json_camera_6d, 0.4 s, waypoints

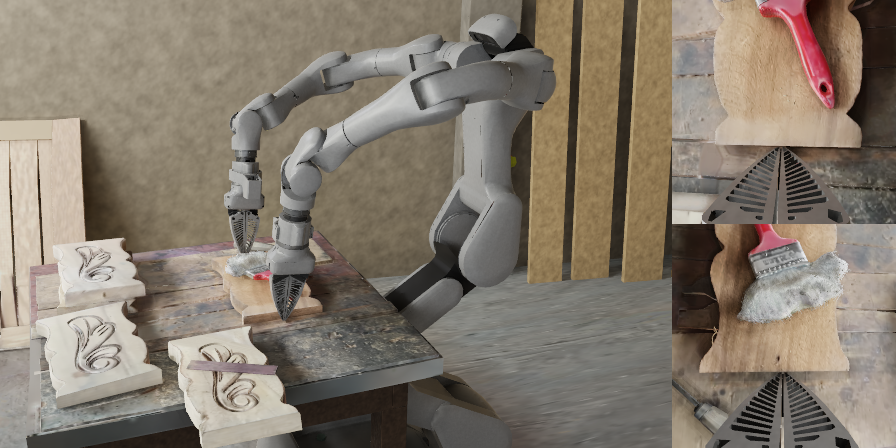R -241 74 2106, -3 99 11, -93 1 -36, 0. L -117 200 1793, -13 91 40, 94 -2 35, 0. Camera 821, 0 -94 -34
{"right": {"position": [-0.241, 0.074, 2.106], "rotation": [0.359, 0.115, -0.926, -0.933, 0.007, -0.361], "gripper": 0.000}, "left": {"position": [-0.117, 0.200, 1.793], "rotation": [-0.326, -0.420, 0.847, 0.936, -0.018, 0.351], "gripper": 0.000}}

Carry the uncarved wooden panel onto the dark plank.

{"right": {"position": [-0.236, 0.080, 2.103], "rotation": [0.357, 0.118, -0.927, -0.934, 0.013, -0.358], "gripper": 0.000}, "left": {"position": [-0.120, 0.196, 1.801], "rotation": [-0.327, -0.422, 0.846, 0.936, -0.019, 0.352], "gripper": 0.000}}
